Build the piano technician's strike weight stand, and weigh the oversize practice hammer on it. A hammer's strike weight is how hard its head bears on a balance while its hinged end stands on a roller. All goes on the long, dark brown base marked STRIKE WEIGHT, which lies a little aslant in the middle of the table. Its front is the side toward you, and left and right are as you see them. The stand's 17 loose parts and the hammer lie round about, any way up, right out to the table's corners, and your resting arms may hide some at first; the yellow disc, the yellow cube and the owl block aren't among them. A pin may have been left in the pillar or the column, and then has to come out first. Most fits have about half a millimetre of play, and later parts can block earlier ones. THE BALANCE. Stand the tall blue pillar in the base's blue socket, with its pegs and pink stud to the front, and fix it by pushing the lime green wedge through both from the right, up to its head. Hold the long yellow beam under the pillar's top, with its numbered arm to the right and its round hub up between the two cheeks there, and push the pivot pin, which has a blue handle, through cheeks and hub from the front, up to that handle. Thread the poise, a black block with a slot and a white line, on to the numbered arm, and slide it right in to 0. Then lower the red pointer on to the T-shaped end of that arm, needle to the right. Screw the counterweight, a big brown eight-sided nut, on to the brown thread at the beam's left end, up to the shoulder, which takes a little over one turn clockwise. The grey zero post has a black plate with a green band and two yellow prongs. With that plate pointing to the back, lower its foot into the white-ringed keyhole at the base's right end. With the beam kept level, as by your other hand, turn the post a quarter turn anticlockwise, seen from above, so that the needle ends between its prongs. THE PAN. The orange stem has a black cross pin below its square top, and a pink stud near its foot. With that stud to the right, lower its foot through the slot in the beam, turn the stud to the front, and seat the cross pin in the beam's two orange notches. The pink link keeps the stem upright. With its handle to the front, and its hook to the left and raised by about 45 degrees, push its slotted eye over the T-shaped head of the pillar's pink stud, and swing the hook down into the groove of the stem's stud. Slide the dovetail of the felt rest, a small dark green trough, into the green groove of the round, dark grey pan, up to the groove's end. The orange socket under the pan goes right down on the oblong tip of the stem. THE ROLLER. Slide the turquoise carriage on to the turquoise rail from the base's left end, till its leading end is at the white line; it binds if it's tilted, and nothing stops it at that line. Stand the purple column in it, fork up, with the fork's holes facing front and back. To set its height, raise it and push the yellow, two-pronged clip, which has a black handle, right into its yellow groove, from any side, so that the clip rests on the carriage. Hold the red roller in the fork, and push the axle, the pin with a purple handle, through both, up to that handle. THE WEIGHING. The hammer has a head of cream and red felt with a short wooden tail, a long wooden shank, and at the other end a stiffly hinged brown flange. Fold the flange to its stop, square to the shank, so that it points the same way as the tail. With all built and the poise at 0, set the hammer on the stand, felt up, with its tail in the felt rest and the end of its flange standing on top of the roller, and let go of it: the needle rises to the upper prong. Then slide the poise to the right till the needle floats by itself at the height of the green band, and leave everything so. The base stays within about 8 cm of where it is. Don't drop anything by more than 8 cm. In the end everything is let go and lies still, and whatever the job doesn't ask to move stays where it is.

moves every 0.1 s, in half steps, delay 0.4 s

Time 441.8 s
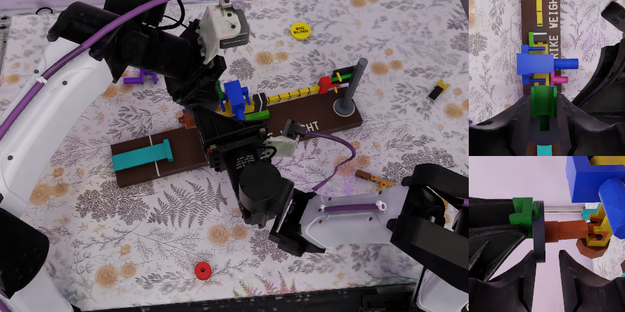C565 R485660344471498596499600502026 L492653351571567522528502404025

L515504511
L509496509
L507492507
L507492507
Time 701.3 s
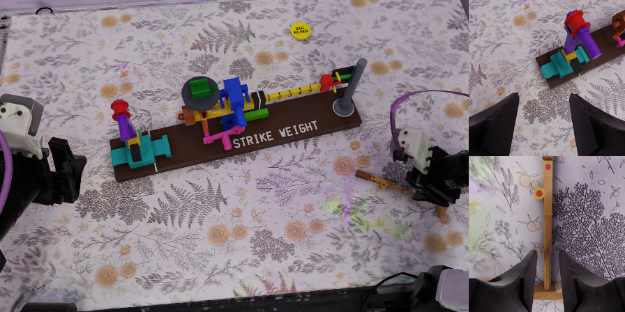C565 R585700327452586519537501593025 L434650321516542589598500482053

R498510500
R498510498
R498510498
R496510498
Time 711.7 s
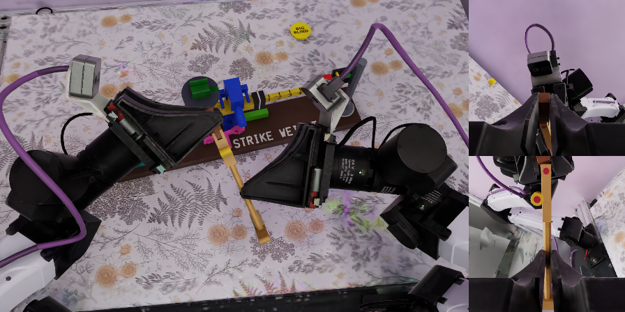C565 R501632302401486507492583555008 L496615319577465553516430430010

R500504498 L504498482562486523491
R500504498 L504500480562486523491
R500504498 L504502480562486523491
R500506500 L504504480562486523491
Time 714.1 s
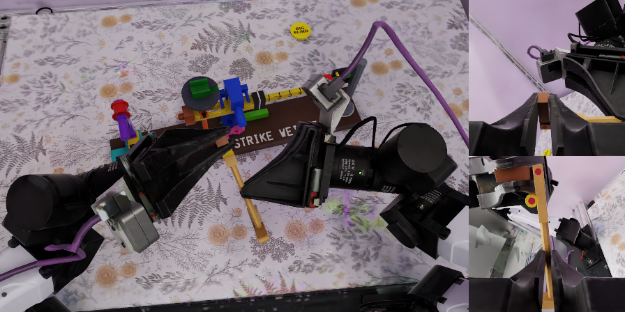C565 R501632302401486506492581558008 L499612309591461516540565436010

R506476505519504510493 L500512500
R504476504521504510493 L500510500492502501500
R504474504521504510493 L500508500490502499500
R504476502519504510493 L500506500492502499500
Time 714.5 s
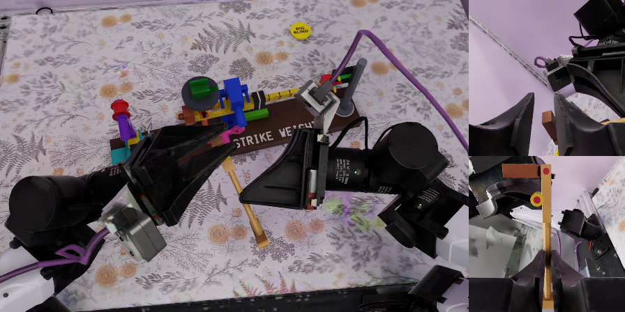C565 R501635301401491505495588547008 L499613310591462515540572444021

R504480502515504507493 L500504500492502499500
R502486502512502505493 L500502500494502499500
R500494504506502503493
R500496504
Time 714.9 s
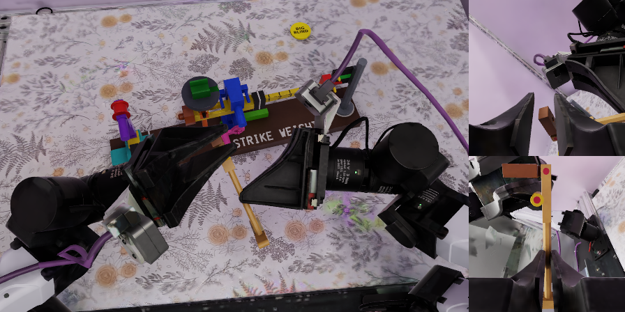C565 R501634301401490505494587549008 L499614310591462515540573445021

R500498504
R500498504
R500498504
R500498504
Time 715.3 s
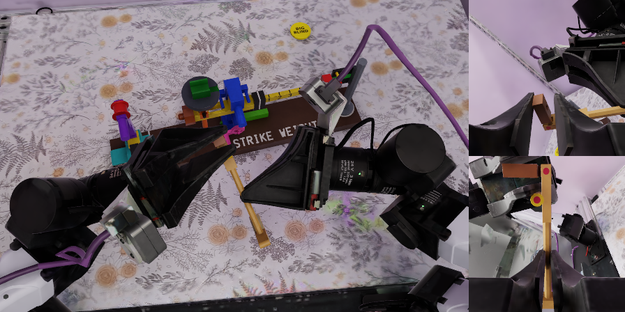C565 R501633301401487505492584554008 L499614309591462516540572443021

R500498504
R500498504 L502504500
hold
L502504502
R491486515510508501493 L482512500
R484472527524514500493 L462520499
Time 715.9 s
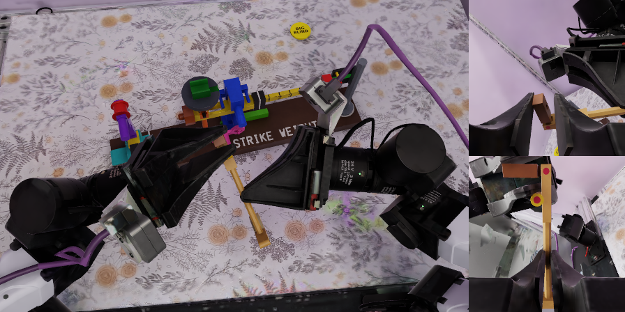C565 R501632301401487505492583555008 L499614309591462516540572443020

R465456555552526497493 L437532490
R451438574577538493493 L422532477
R439432599602548487493 L424536493491502507500
R438442611614556478493 L432536518483500517500
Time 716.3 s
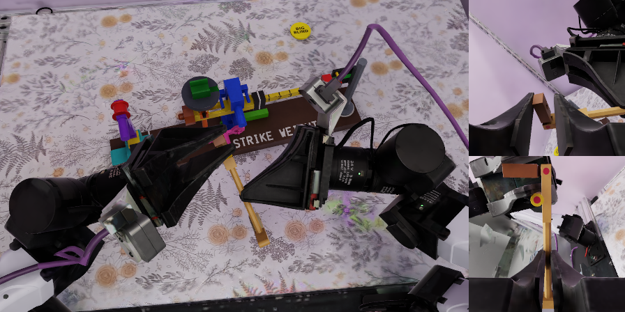C565 R501633302401487505492583556008 L498615310591462517540571442020

R440480617616562462493 L424528566472486526500
R441504621615566452493 L417536599459478535500
R450512616615566442493 L409534603451478534500
R456510613618564436493 L406540594447478532500
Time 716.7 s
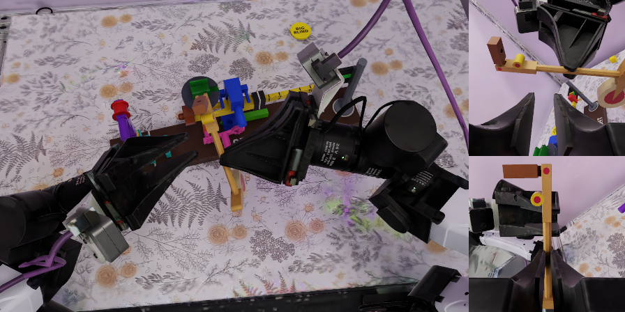C565 R494622313403482516503557582008 L485621312591465522541570441020

R463510603616564430493 L410554564448484526500
R466510593615562424493 L418554541450488520500
R469514580609558419493 L424544520457492512500
R472512570604556417493 L427536508461492507500
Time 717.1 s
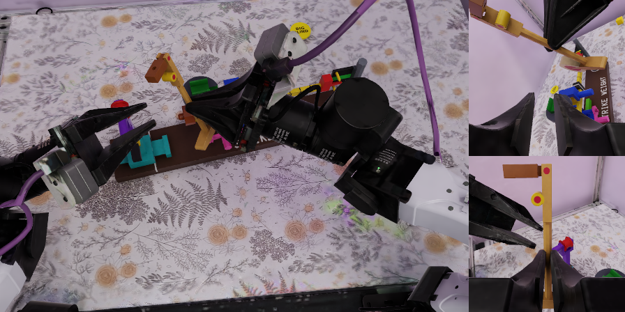C565 R484619329407485535535504594008 L470626327590484540541562434020

R477510554595550420493 L430526494464494501500
R478506542587544425493 L435516484466494497500
R482506527576538432493 L438504475469496491500
R482506519568532438493 L443498467471494485500
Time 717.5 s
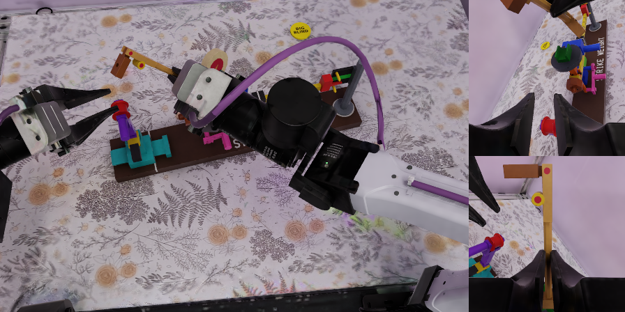C565 R477622342416493553548444568008 L455635337585504553546545423020

R483510511557526447493 L447492457474494478500
R482512504548522454493 L454484452476492472500
R484516499535516467493 L464476453482492470500
R486520495526510476493 L474470456487490469500
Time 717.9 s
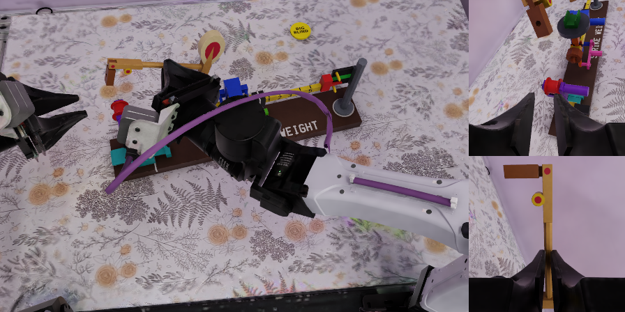C565 R473629347426499567529410531008 L441639337580514559554528420020

R491520493517504487493 L487472463494492471500
R493526491511500493493 L492474471500494476500
R493526489505498492493 L499472484507498485500
R491522489501496492493 L503472492511502491500
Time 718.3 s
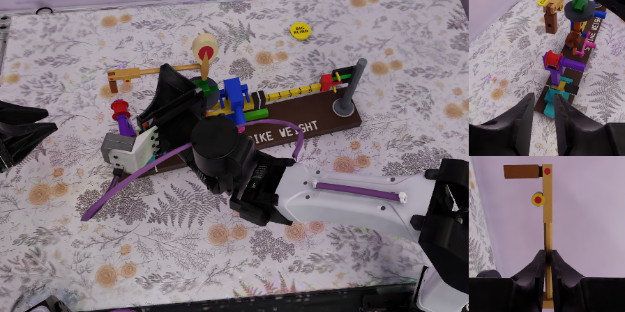C565 R470634349433500575510401508008 L431641331575515564564507423020

R491514489501496494493 L504470498514504495500
R491512489501496494493 L504470502514504497500
R491514489499496494493 L502468504516502497500
R489516489499496492493 L502466504516502499500
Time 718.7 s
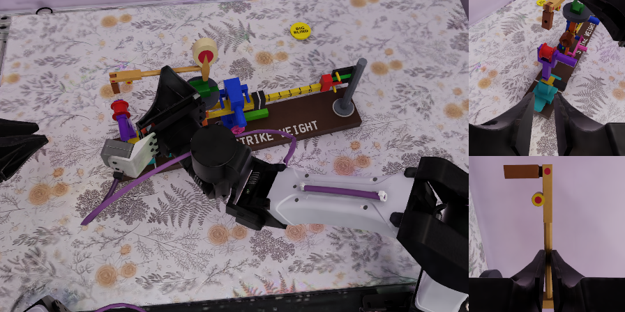C565 R470636349436497576508400502008 L429641327573513567568495427020

R489518489497496492493 L502470504516502499500
R491518489497496492493 L500476502512502501500
R494518495497496494493 L500486500508500501500
R496516498499498494493
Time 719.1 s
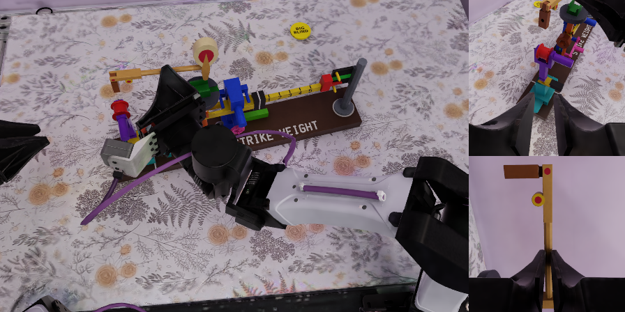C565 R470636349436495577509400501008 L429641327574511566567493426020

R498510500 L500504500
R498504500 L502506500
L502508498
L502508498
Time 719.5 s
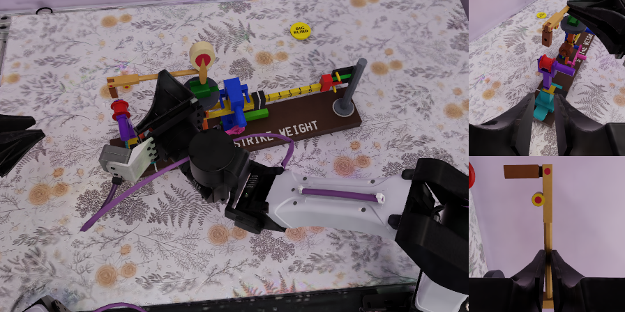C565 R469637348435497576507400502008 L429637327574507567567499426020

L502512498
L500514500494500497500
L500510500
L500508500
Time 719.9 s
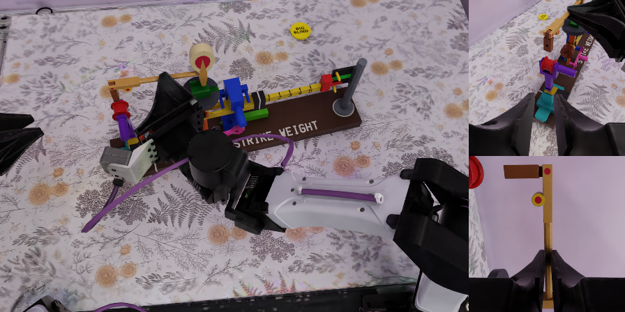C565 R469638348435499576505400502008 L429636327574506567567501426020

R500496500 L500506500
R500496500 L500506500
R500496500 L498504500
R500496500 L498504500
